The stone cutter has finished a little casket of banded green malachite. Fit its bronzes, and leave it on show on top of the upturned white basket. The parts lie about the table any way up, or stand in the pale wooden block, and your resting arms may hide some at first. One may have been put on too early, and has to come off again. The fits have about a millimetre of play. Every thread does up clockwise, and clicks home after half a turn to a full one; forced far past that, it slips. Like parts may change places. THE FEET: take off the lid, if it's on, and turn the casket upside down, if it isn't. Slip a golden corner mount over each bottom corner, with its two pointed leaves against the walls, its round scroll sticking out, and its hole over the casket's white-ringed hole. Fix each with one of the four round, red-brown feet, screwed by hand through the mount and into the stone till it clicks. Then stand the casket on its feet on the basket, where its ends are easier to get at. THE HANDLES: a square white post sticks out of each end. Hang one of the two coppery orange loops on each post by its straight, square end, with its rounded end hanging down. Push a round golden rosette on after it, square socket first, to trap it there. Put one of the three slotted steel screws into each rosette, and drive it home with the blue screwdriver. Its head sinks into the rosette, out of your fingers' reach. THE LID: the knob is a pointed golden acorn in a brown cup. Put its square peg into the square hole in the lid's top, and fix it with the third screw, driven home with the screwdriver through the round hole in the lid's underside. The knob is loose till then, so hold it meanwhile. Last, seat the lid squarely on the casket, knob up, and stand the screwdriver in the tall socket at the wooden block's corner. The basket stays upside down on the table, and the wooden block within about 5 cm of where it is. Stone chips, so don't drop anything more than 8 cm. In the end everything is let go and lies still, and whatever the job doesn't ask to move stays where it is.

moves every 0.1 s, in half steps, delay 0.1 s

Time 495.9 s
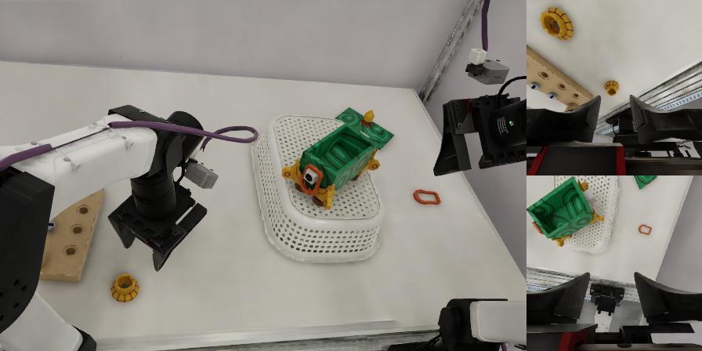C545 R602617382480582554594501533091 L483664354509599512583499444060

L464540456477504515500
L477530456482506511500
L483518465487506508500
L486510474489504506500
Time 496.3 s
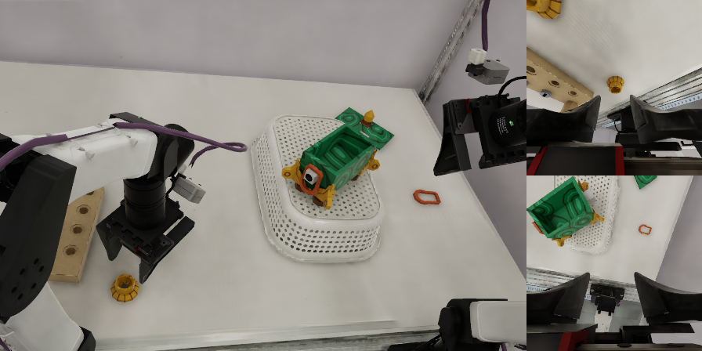C545 R602617382480582554594501533091 L479669351504600504583499445061

L486508474489504506500
L486508472489506506500
L484508471487506506500
L486506474489504506500
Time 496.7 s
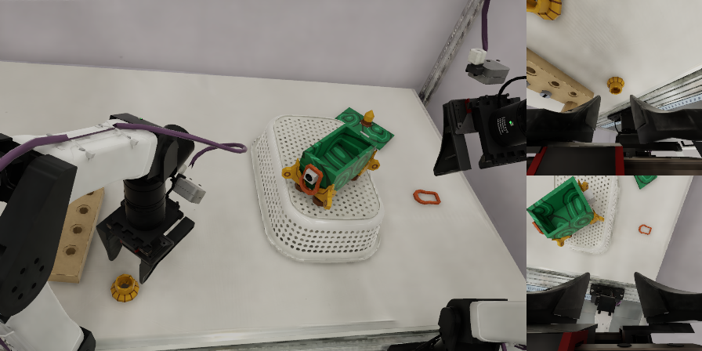C545 R602617382480582554594501533091 L479670351503600504583499444061

L487502478489504506500
L491500482493502505500
L494500487493502503500
L497500491
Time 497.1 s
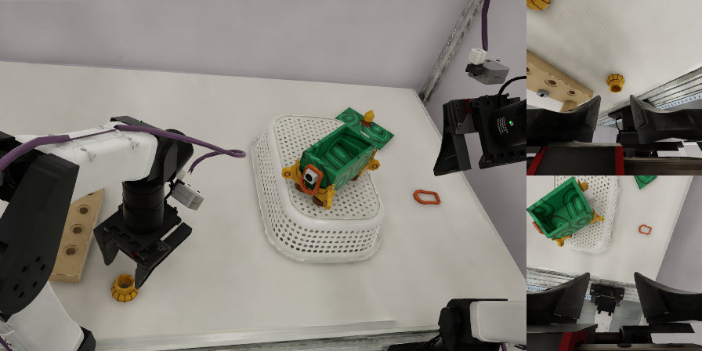C545 R602617382480582554594501533091 L477670349501600500582499443061

L499498496
hold
hold
hold
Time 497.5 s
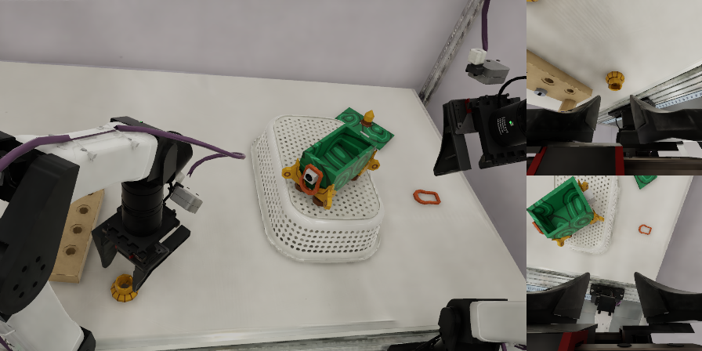C545 R602617382480582554594501533091 L477670348501600499582499443061

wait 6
L504502503502486498500
L506502503502472498500
L506506503504448499500
L504510503502428498500
L499514506504420499500
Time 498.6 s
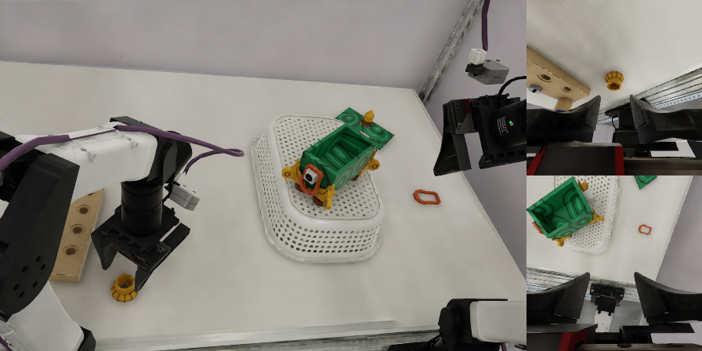C545 R602617382480582554594501533091 L477670347501600499587499452061

L498518510504416499500
L500526512506434499500
L501532516506452499500
L500538512506472499500
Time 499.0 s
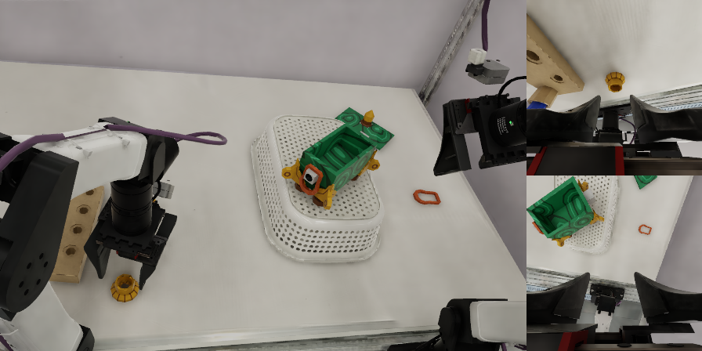C545 R602617382480582554594501533091 L476672347501600499598499482061

L500540512504484499500
L499532508504490501500
L499524506502492500500
L499516508502492500500
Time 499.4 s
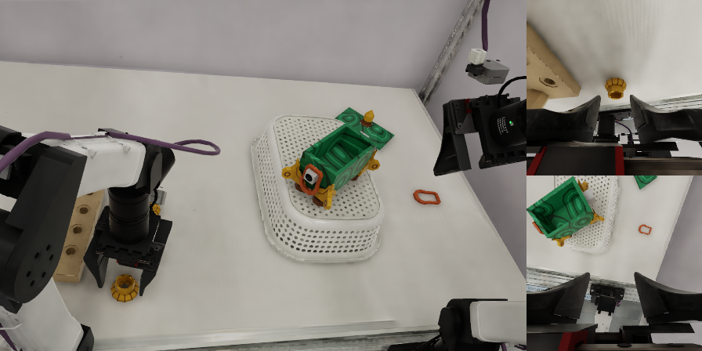C545 R602617382480582554594501533091 L476677347500600498599499488061

L499510508504492501500
L499508508504492501500
L499508506504492501500
L499506506504494501500
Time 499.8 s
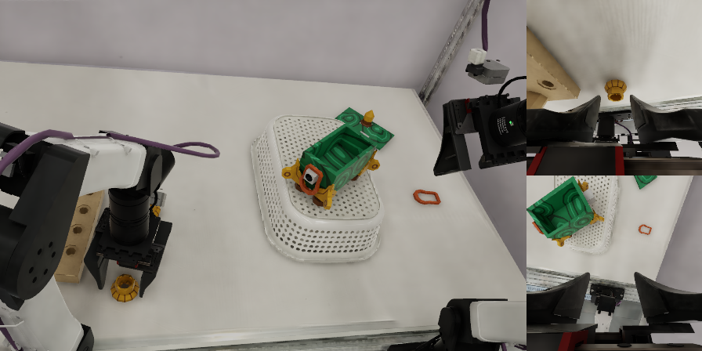C545 R602617382480582554594501533091 L476678347500600498599499489061

L499506506504494501500
L499504506504494501500
L499502506
L499502504
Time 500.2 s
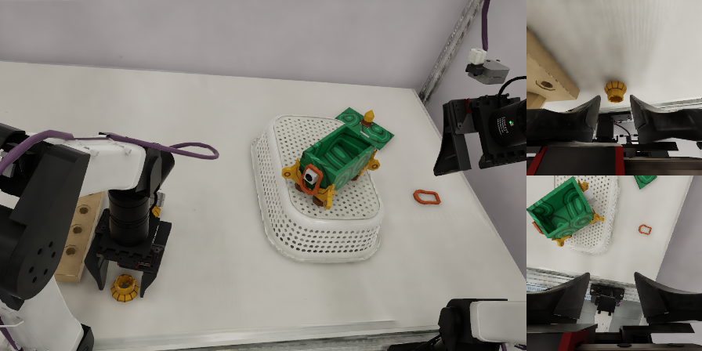C545 R602617382480582554594501533091 L476679347500600499600499491061

hold
hold
hold
hold
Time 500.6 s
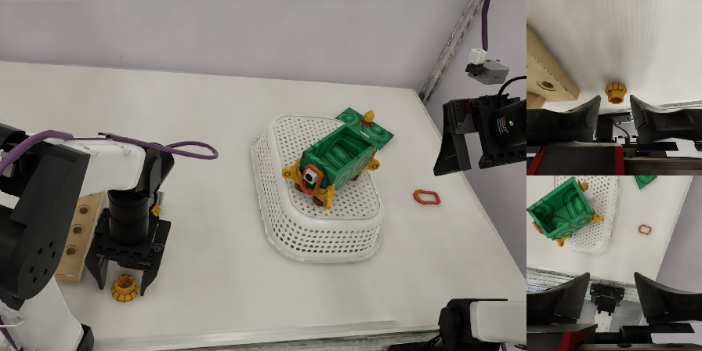C545 R602617382480582554594501533091 L476679348500600500600500492061

L500498500498502500460
L500498500498502500460
L500498500498502500460
L500500500498502500472
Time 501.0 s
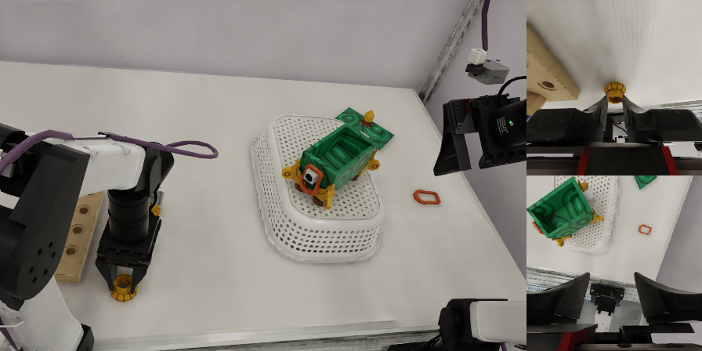C545 R602617382480582554594501533091 L476679348500600500600500492029

L500500500500500500472
L500500498498502500472
L497488491496500499490
L496476485492500501490
L508452499505500497490
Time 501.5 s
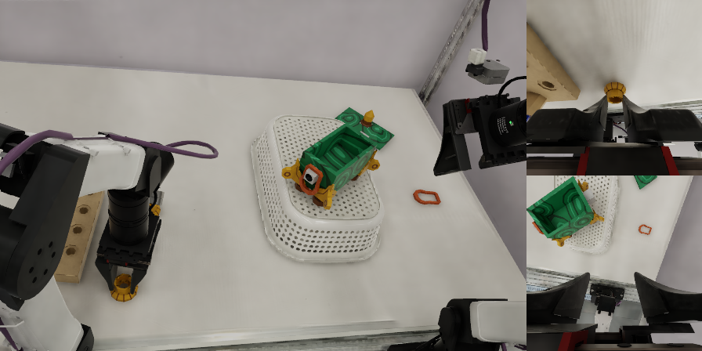C545 R602617382480582554594501533091 L476679347500600499600500492029

L523430520517502493490
L566410559550510479490
L602402585578516468490
L633396592595524460490
